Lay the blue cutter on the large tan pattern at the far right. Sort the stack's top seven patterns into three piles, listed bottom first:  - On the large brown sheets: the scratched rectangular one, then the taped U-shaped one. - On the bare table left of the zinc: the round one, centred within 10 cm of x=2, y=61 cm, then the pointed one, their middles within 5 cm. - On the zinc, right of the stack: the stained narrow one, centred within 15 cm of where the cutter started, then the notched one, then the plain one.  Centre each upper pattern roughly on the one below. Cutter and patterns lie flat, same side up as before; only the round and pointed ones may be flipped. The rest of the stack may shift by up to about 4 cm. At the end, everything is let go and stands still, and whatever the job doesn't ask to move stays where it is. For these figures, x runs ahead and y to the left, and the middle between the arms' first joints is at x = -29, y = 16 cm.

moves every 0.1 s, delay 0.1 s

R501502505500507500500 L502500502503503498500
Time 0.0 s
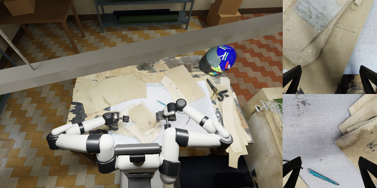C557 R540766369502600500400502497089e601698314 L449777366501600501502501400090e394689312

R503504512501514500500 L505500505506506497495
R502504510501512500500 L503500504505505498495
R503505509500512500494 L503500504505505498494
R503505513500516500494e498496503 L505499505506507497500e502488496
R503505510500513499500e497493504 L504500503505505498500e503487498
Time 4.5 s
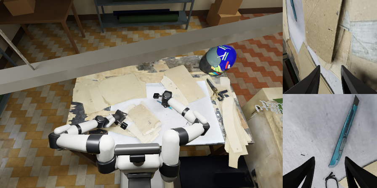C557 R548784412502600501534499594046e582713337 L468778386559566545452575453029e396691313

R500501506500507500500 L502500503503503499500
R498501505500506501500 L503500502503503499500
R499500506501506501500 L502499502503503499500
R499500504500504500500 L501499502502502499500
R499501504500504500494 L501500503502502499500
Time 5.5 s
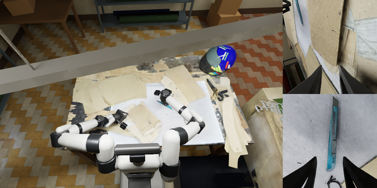C557 R548785416501600501551499586040e577716341 L470778388565560546452580464026e396693315

R500502505500506500500 L502500501502502499500
R500499505501504500500 L502499502502502499500
R499499503
R500499502
R500499502
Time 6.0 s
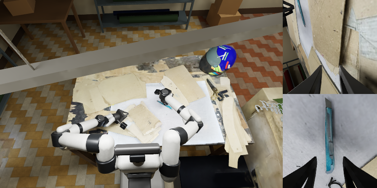C557 R548786417501600501555499583040e576717342 L470778388567559546452581466026e396694315

R499499502
R499499502
hold
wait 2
R501506500
R501512499
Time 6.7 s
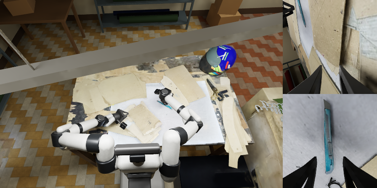C557 R548786418501600501556498583040e575718342 L470778388567559546452581466026e396694315

R501513498
R499513498499498500495
R499512501500498500494
R499512502500499500494
R498512500
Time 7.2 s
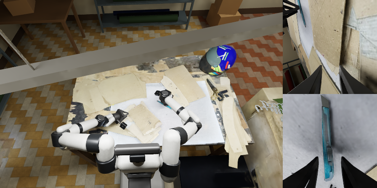C557 R549791417502600501557499582034e575721342 L470777388567559546452581466026e396694315

R498507500500499501476
R498502501501498501477
R499500501501499500489
R499501500500499500494
R499501500500499500494
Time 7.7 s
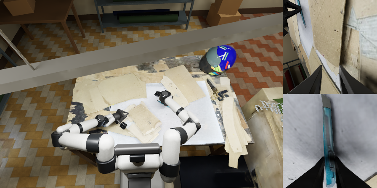C557 R549794417501600501557499582016e574722342 L470777388567559546452581466026e396694315

R499500499500499500494
R499500500500499500484
hold
hold
hold
hold
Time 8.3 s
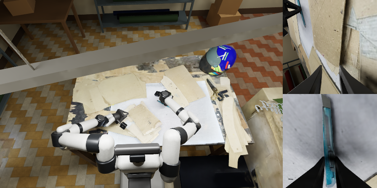C557 R549794417501600501556499583016e574722342 L470777388567559546452581466026e396694315

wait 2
R499485499
R499470500
R501458502
R502457503
R502475500
R500492498
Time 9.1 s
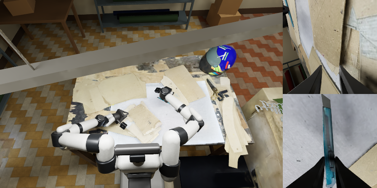C557 R549780419502600502555497583016e576714342 L470777388567559546452581466026e396694315

R500501496
R499501496
R500501497
R499501497
R500500498
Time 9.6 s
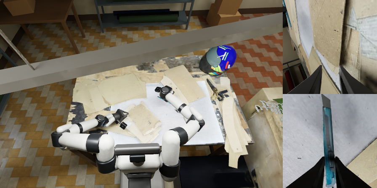C557 R549779418502600502555497583016e577713343 L470777388567559546452581466026e396694315

hold
hold
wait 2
R502501502e500499500
R510504506501498498490e500497501
R520508512502495495490e500493501
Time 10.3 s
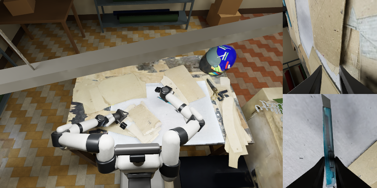C557 R549780418502600501555498584016e577712343 L470777388567559546452581466026e396694315

R532509518504493492490e499489502
R541508523505492491490e499486502
R547506526507492491490e499483502
R552504528509492492490e499481502
R554498529511492493490e499480502
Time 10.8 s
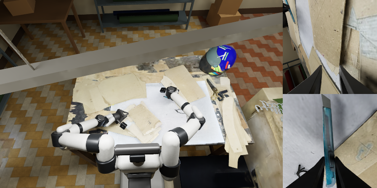C557 R566785427513599509543486589016e576707343 L470777388567559546452581466026e396694315

R557490530514493494490e499480501
R557483530516494495490e499480500
R556476528517496496490e498481500
R552470525517497497490e498482500
R546466522517498497490e498484500
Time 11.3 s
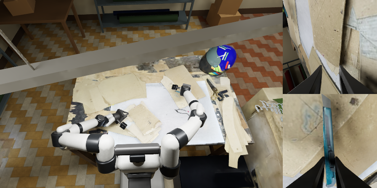C557 R592781440518592534532462587016e576698344 L470777388567559546452581466026e396694315

R538467518515498497490e498486499
R528472513512499498490e498490499
R516481508508499499490e499493500
R506490505504499500490e499497500
R501496503
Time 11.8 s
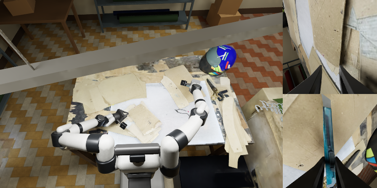C557 R607770447519584551529445579016e575693343 L470777388567559546452581466026e396694315

R500498502
R500498502
R500498502
R500498502
R500498502
hold
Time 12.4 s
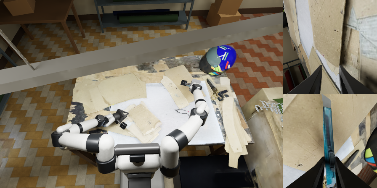C557 R607769447519584551529445578016e575693343 L470777388567559546452581466026e396694315

hold
R500505500
R500510500
R499515500
R498519499
R498518499
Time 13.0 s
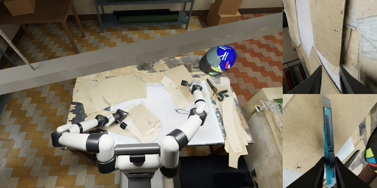C557 R607772447519583552530444578016e574695344 L470777388567559546452581466026e396694315

R498516500
R498516500
R498516500
R498516499
R498517499
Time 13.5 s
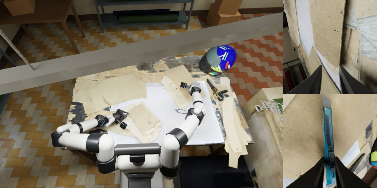C557 R607779448519583552530444578016e572700346 L470777388567559546452581466026e396694315

R498517499
R497517499
R497517500
R498517500
R497516499
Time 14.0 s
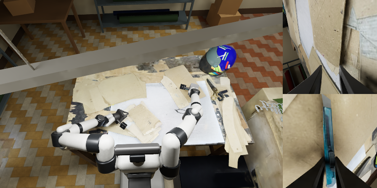C557 R608785448519583553530444577016e569704348 L470777388567559546452581466026e396694315

R496515498
R498508500499499500514
R499502501499500499509
R500499501499500499515
R499498501499500500508
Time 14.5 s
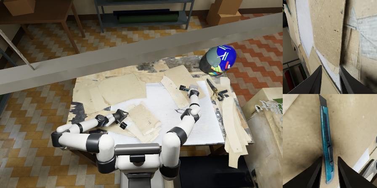C557 R607788448519583553529444577025e568707349 L470777388567559546452581466026e396694315

R499492498499500500505
R498486494
R496475488500501500489
R499466482501502499489
R495463475502501499473
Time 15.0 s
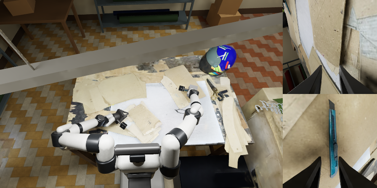C557 R604784444519584551528446579023e570700346 L470777388567559546452581466026e396694315

R494466469501501499480
R501481477500501499493
R505492492
R503500498
R500502498
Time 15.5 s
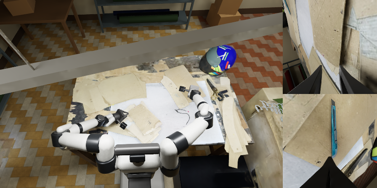C557 R602773436519583553528444578000e580687336 L470777388567559546452581466026e396694315

R500502499
R500502499
R500502498
R500502499
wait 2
R497502499499502501500e499500501
R488505500496505504500e496501505
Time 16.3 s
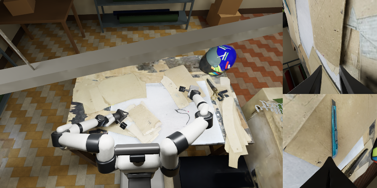C557 R602774435520583552529444578000e579687337 L470777388567559546452581466026e396694315

R472509501493508507500e491503510
R453513500489511511500e486504515
R439516494485513514500e482504517
R423516488482513518500e479505519
R410515480479513520500e477505519
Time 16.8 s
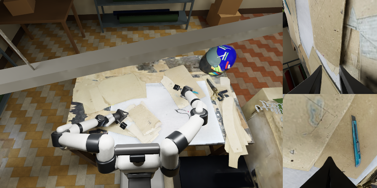C557 R586780431515594531553466578000e573689342 L470777388567559546452581466026e396694315

R404510473477512520500e476504518
R403503468477510520500e476504516
R408496465477508519500e478503514
R419490467480506516500e480502511
R438489474484504512500e484501508
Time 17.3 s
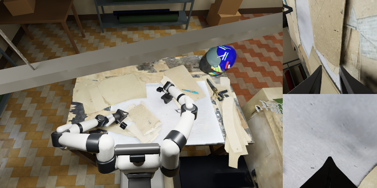C557 R543784414486598489572518567000e563691350 L470777388567559546452581466026e396694315

R462491484490502508500e490500505
R484495494497500503500e496499502
R497498499
R502498501
R502499501
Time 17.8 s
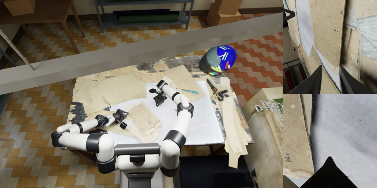C557 R528781408476594478571533563000e558691352 L470777388567559546452581466026e396694315

R502499501
R502499501
hold
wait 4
R494501500
R488502501
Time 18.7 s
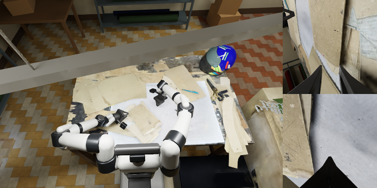C557 R529781408476595478571532563000e558691352 L470777388567559546452581466026e396694315

R484503501
R479503501
R483504500
R485505500
R484504501
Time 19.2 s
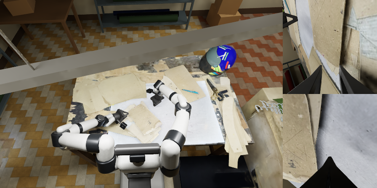C557 R522782408477595479570531564000e555693353 L470777388567559546452581466026e396694315

R482504501
R482504501
R483504500
R484504500
R485504500
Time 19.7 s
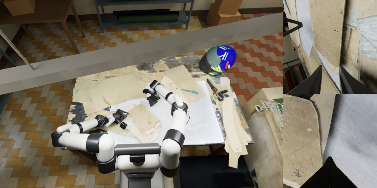C557 R514784409477595479570531564000e551695355 L470777388567559546452581466026e396694315

R485503500
R486503500
R487503500
R489503500
R492502500e490498502
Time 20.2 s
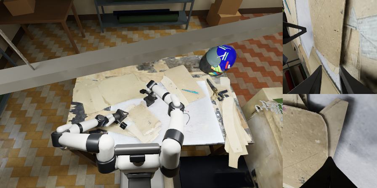C557 R509785409477595479570531564000e547696356 L470777388567559546452581466026e396694315

R493503500e490498502
R493503502
R490501502
R491502502
R492502502
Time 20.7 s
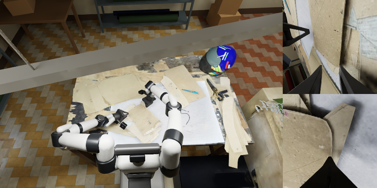C557 R507786408477595478571532563000e544697356 L470777388567559546452581466026e396694315

R493502501
R493503501
R496502501
R496503501
R497504501
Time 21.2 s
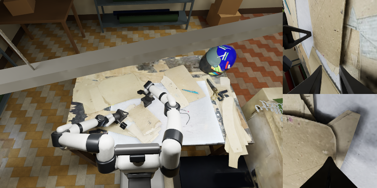C557 R504787409477595478571532563000e542697357 L470777388567559546452581466026e396694315

R497506501
R497505501
R498505501
R498505502
R499506502
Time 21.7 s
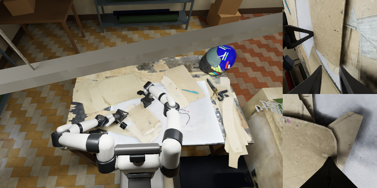C557 R504789408477595477571532563000e541698357 L470777388567559546452581466026e396694315

R498505501
R498504501e495500500
R498504501e495499500
R498502501
R498501500
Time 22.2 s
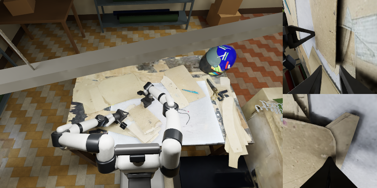C557 R504790409477595478571531563000e540698357 L470777388567559546452581466026e396694315

hold
hold
hold
hold
hold
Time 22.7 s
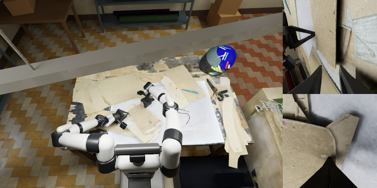C557 R504790409477595479571532563000e540698357 L470777388567559546452581466026e396694316

L503505501
L506510503501501499500
L508512505
L508511507
L509509507
L508508507
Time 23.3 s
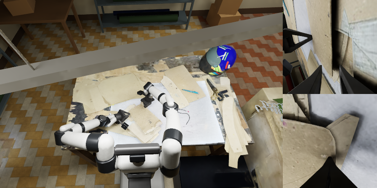C557 R504790409477595479571532563000e540698357 L473782389568558545452582467026e397699318

L508506507e501514503
L507503508e500513501
L507504504
L509504501
L509502504
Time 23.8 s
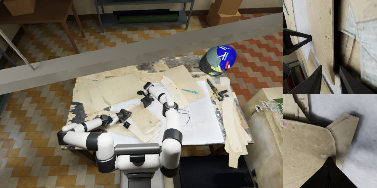C557 R504790409477595479571532563000e540698357 L477784392568557545453582467026e398704320

L508501507
L502504505501499500486
L497506501500499500486
L494506499500499500487
L495503500500499500495
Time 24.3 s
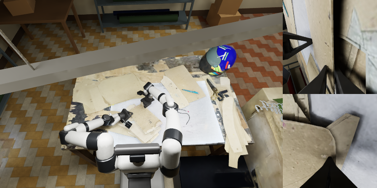C557 R504790409477595478571532563000e540698357 L479786393569557545454582468011e399706322

R502495502 L496503499500500501490
R503491503 L496504498500500502492
R509490502 L495503499500500502493
R515489503 L495502498499500502493
R519490502 L496501498e496502495
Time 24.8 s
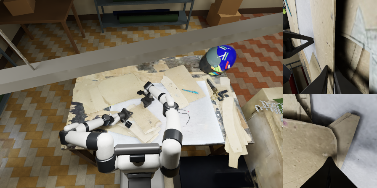C557 R505788409476595478570532563000e541697357 L479784394570555546455584469009e399706321

R515491502 L495502498e496502495
R514492501 L495506496499500502494
R514493500 L494507496499500502495
R517493500 L495505496499500501495
R518493501 L496503497500500500495
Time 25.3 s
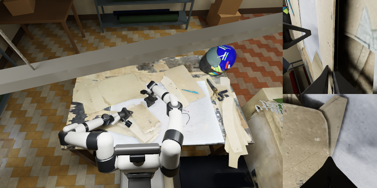C557 R511786409477595478571532563000e545695356 L480782395570553547456585470007e398706321

R517492501 L496502497
R517492500 L497501498500500500495
R515493500 L497501498
R516493501 L498499498500500499496
R516493501 L499498498e496504494
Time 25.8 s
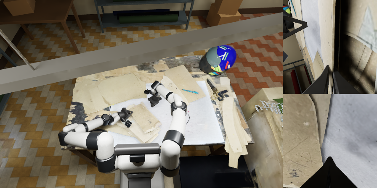C557 R518785408477595478571532563000e551693354 L480781395571551548458586471006e398706320

R517492501 L499498498500500499496e496504494
R518492501 L498500497
R518492500 L498500497500500500500
R518493500 L499499497
R517493501 L499498498500500500500
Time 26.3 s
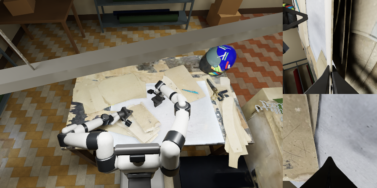C557 R525783407476594477571533563000e555690353 L480779395573549549460587472003e397707319

R512494502 L499498499
R506495502 L499495499501500499498
R503496502 L499491499502500498499e496502494
R503497502 L499489499502500497499e495502493
R504497503 L500491498
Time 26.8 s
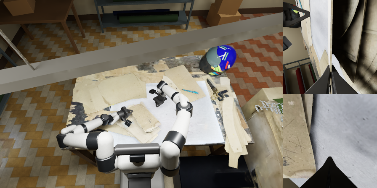C557 R528782406475594477571533562000e557689352 L480775396574545550463589475002e396707318

R504497503 L500494497500500498499
R503498502 L501491498
R502499501 L501491499501500497499
L501491499501500497499
L502490500501501497499
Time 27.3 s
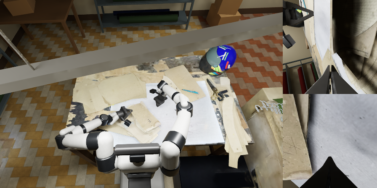C557 R529781407476595478571532563000e557689352 L480773395575543551465590475002e395706316

L502490500e497503495
L501491500502500498499e496504494
L500496497
L500500495
L500496498500500499499
